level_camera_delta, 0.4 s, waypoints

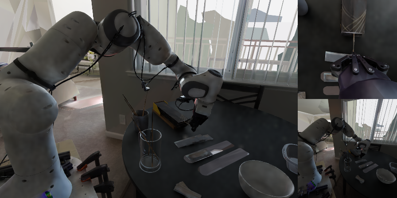R 246 514 793, -11 97 23, 89 -1 47, 0. Camera 562, 0 39 92, 100 -1 0

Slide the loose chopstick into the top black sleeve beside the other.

R494496498492502497499
